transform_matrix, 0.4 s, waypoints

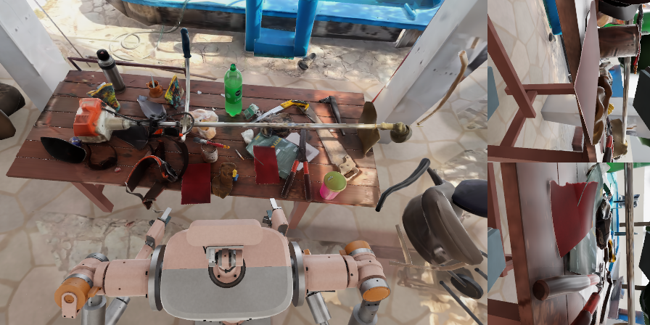R 351 -187 91, 93 15 -33, 34 -10 93, 71. L 353 295 14, 91 -35 -21, 14 -21 97, 70. Camera -133 -19 1316, 51 -4 -86, -3 -100 2
right matrix: -0.102 0.344 0.933 0.351 0.984 -0.104 0.146 -0.187 0.147 0.933 -0.328 0.091; gripper: 0.071
left matrix: 0.384 0.144 0.912 0.353 0.912 -0.212 -0.350 0.295 0.143 0.967 -0.213 0.014; gripper: 0.070

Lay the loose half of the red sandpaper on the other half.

right matrix: -0.171 0.323 0.931 0.358 0.985 0.054 0.162 -0.150 0.002 0.945 -0.328 0.117; gripper: 0.069
left matrix: 0.480 0.117 0.870 0.331 0.877 -0.054 -0.477 0.267 -0.009 0.992 -0.129 0.043; gripper: 0.069
